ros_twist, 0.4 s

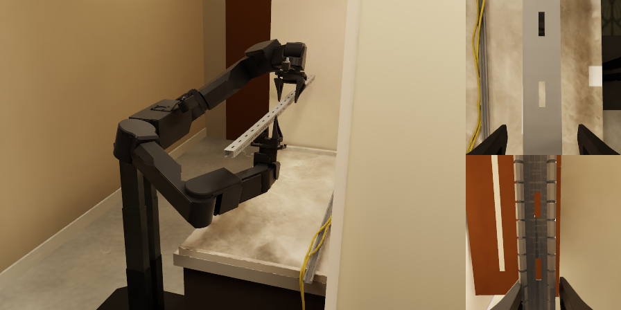R 520 -62 347, -1 25 97, -100 0 -1, 26. L 523 134 364, 0 -46 -89, -100 0 0, 54. Base. Camera 944 -1593 805, -32 88 -34, 94 34 0

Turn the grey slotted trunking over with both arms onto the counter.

right_twist: {linear: {x: 0.008, y: 0.001, z: -0.011}, angular: {x: -0.03, y: 0.04, z: -0.02}}
right_gripper: {position: 0.000}
left_twist: {linear: {x: 0.007, y: -0.013, z: -0.011}, angular: {x: -0.06, y: -0.01, z: 0.00}}
left_gripper: {position: 0.000}
cmd_vel: {linear: {x: 0.000, y: 0.000}, angular: {z: 0.000}}
